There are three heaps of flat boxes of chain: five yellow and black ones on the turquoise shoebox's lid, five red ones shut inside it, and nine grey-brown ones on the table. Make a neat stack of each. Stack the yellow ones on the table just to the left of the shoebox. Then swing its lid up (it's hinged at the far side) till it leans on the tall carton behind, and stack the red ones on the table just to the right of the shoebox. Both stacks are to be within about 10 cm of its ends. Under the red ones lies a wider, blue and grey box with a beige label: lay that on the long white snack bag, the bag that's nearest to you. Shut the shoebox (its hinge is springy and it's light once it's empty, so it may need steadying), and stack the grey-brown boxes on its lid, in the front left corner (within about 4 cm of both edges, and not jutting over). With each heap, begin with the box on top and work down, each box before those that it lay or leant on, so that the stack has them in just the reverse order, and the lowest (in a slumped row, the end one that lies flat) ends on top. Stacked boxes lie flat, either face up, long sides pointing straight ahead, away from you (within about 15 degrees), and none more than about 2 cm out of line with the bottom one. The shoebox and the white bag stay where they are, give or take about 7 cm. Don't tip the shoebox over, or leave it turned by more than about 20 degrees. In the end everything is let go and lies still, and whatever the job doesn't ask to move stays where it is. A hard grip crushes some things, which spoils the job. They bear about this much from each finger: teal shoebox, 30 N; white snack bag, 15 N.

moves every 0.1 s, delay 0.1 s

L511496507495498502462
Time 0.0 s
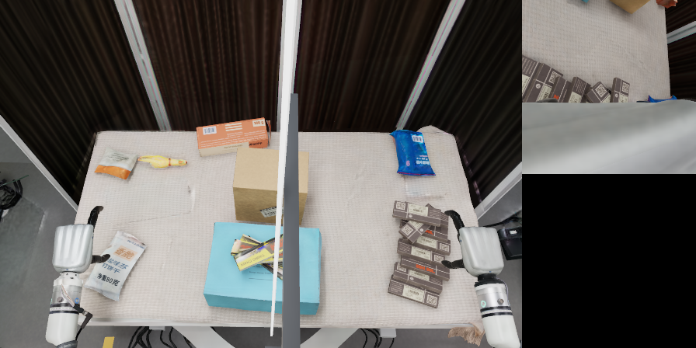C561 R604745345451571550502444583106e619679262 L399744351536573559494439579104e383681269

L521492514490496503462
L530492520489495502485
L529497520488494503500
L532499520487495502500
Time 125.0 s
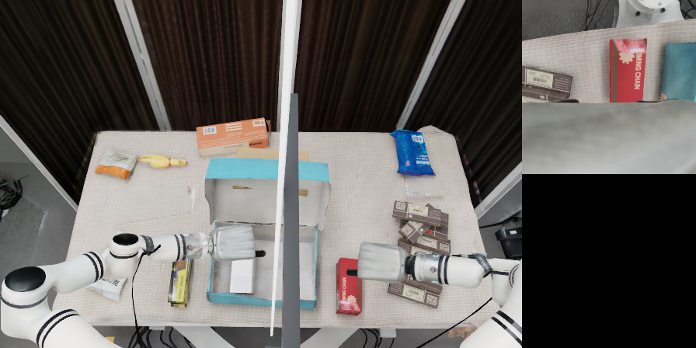C561 R559756328499600492401500512066e604653292 L481768344508600502599492507087e396684299

L502527498499506504500
L502521498499505503500
L502512498499503501500
L502510498500503501500
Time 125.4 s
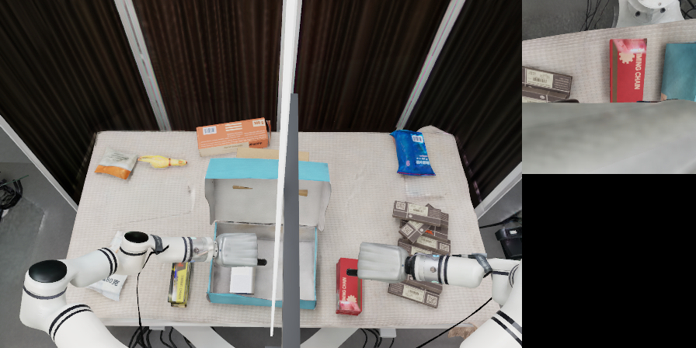C561 R559756328499600492401500512066e604653292 L482777343504600500600496501087e401689303

L501511499
L500512499500502502500
L500509499499502501500e507502506
L501508499499502501500
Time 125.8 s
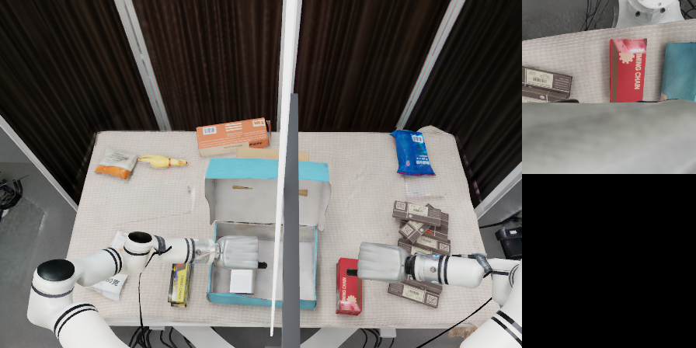C561 R559756328499600492401500512066e604653292 L482781343502600500600498498087e403691304

L501507499
L502507499500502501500
L501508500
L501505499
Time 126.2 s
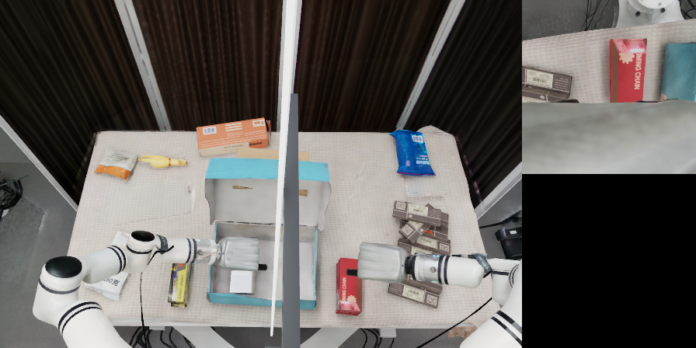C561 R559756328499600492401500512066e604653292 L482783343501600500600499496087e405692305

L500502499
hold
hold
L500509499
L500519499
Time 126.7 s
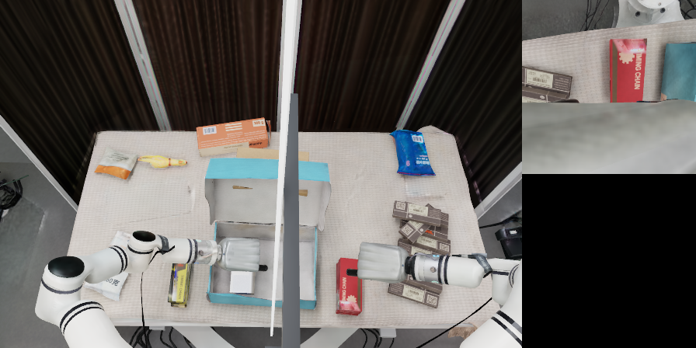C561 R559756328499600492401500512066e604653292 L482785343501600500600499496087e406694305

L500523498
L500522498
L501512498499501500460
L501504498499501500460
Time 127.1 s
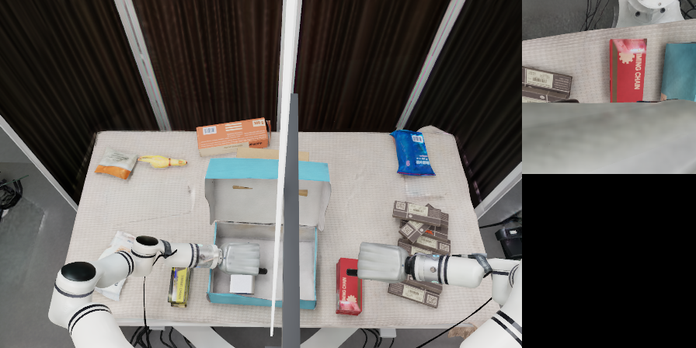C561 R559756328499600492401500512066e604653292 L481792343500600500600500496072e409699305

L502501498500501500477
L501500499500500500486
L501500499500500500486
L500500499500500500486
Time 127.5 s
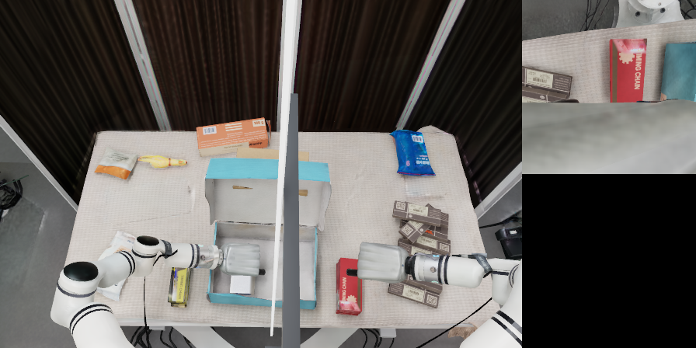C561 R559756328499600492401500512066e604653292 L482793343500600500600500495064e409698305

L500482499500499500490
L500465499500497500490
L498451503501492500490
L494448504501487500490
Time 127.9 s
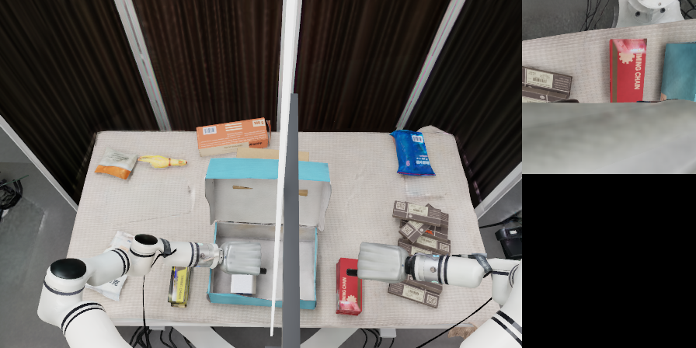C561 R559756328499600492401500512066e604653292 L483781342500600499600500499064e403690304

L487447501500486500490
L480450500500486501490
L476460499501488501490
L476469497501490500490
